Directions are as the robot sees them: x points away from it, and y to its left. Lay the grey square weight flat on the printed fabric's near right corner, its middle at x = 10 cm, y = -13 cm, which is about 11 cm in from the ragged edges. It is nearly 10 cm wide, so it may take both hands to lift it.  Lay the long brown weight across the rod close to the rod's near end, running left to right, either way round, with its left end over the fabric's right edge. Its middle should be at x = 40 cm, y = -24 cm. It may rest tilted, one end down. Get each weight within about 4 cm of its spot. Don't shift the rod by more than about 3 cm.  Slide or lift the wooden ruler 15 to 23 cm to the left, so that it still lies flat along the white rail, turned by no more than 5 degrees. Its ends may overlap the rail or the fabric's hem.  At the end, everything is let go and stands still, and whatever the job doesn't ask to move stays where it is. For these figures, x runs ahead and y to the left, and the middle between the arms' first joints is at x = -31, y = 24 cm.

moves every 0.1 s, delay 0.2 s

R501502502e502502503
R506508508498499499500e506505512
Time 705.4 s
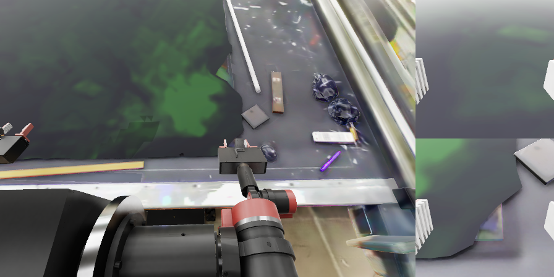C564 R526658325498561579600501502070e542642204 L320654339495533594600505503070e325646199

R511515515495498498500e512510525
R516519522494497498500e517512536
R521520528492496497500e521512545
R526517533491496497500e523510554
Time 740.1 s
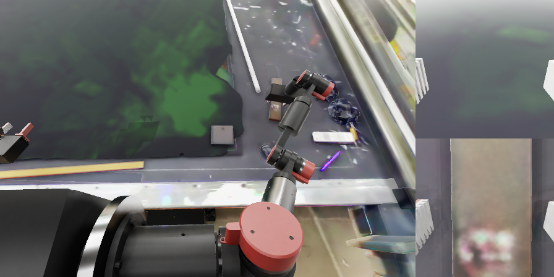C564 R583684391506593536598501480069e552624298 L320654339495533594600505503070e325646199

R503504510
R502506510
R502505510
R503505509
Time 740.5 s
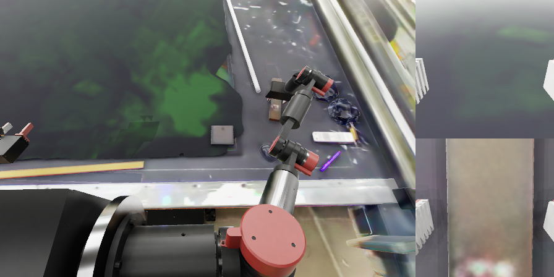C564 R583686395506593536598501480069e552618303 L320654339495533594600505503070e325646199

R502505508
R501502505499500500460
R501499501499500500460
R500499501500500500460
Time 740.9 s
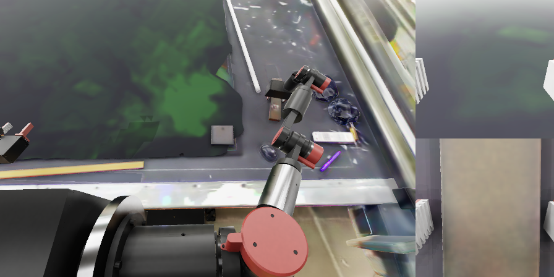C564 R585688398507593535598500480059e553613306 L320654339495533594600505503070e325646199

R500500500500500500460
R500500500501500500460
R500501500500500500460
R500497500
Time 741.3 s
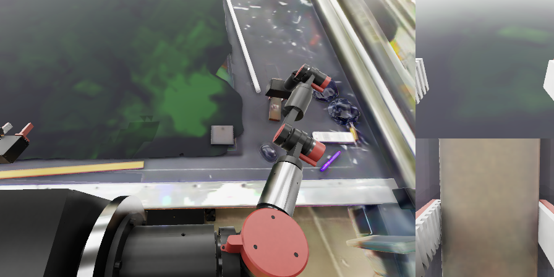C564 R584688398506593535598501480052e553611306 L320654339495533594600505503070e325646199

R500493500
R500492498
R500489499
R500487500
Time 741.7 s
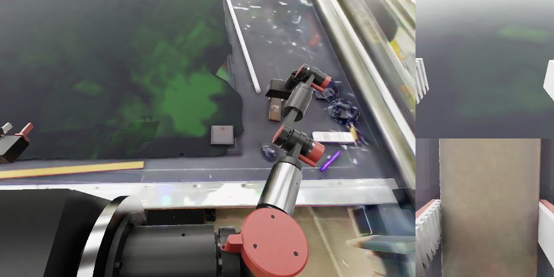C564 R584687396507594533598500480052e553612306 L320654339495533594600505503070e325646199

R500486500
R500486500
R500486501
R500487501
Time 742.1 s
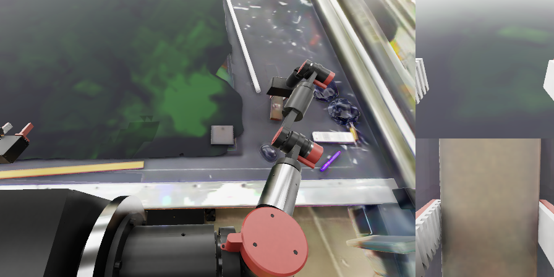C564 R584682396507594533598500481052e553613306 L320654339495533594600505503070e325646199

R500487500
R500492500
R500498501
hold
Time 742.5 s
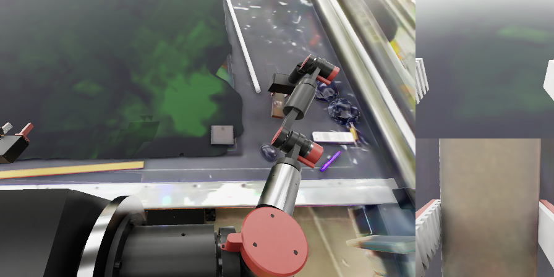C564 R584677396507594533598500481052e553613306 L320654339495533594600505503070e325646199

R500498501
R500498501
R500498502
R500499501
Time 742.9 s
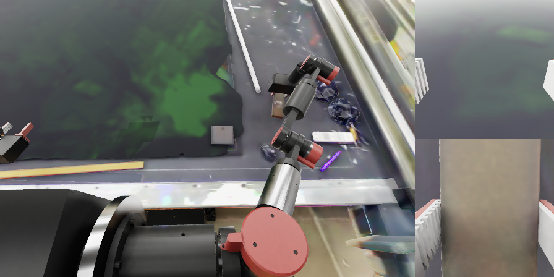C564 R584677396507594533598500481052e553613305 L320654339495533594600505503070e325646199

hold
hold
hold
hold
